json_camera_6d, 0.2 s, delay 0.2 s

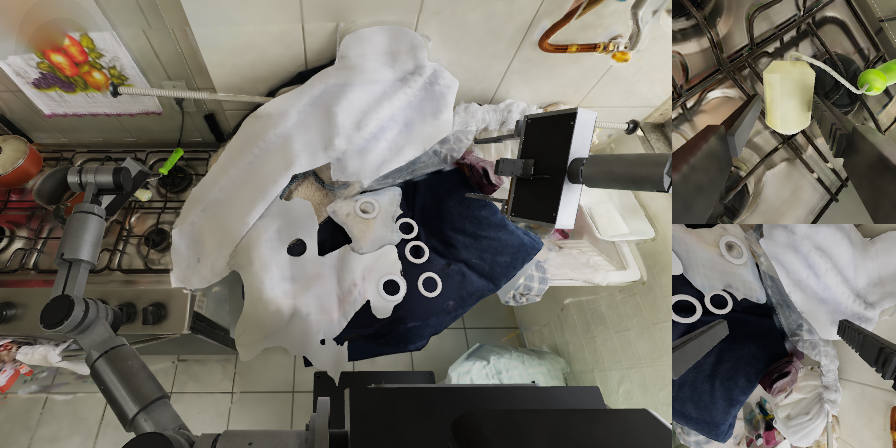R 261 -102 591, -38 -17 91, 9 -98 -15, 92. L -584 -91 956, -19 0 98, 62 -78 12, 39. Camera 893, 0 -47 -88
{"right": {"position": [0.261, -0.102, 0.591], "rotation": [-0.922, -0.023, -0.386, 0.088, -0.984, -0.152], "gripper": 0.092}, "left": {"position": [-0.584, -0.091, 0.956], "rotation": [-0.762, -0.630, -0.148, 0.619, -0.776, 0.121], "gripper": 0.039}}

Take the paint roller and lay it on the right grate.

{"right": {"position": [0.261, -0.103, 0.591], "rotation": [-0.922, -0.023, -0.386, 0.088, -0.984, -0.152], "gripper": 0.092}, "left": {"position": [-0.584, -0.081, 0.973], "rotation": [-0.763, -0.630, -0.145, 0.618, -0.777, 0.120], "gripper": 0.028}}
